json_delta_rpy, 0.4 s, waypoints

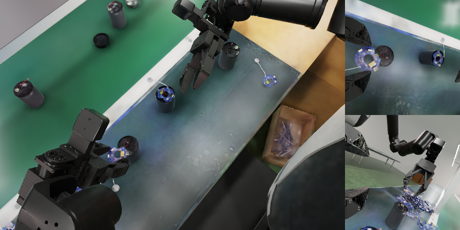R 365 -61 183, -34 94 -8, 49 11 -86, 59. L 395 183 136, 8 -49 -87, -98 -17 1, 48. Camera 175 217 792, 26 -29 -92, -75 -66 0

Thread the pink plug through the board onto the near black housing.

{"right": {"position": {"x": 0.1, "y": -0.2, "z": 0.2}, "rotation": {"roll": 0.0, "pitch": -0.5, "yaw": 0.4}, "grip": 0.65}, "left": {"position": {"x": 4.1, "y": -11.2, "z": -0.6}, "rotation": {"roll": -0.1, "pitch": -0.2, "yaw": 0.2}, "grip": 0.47}}
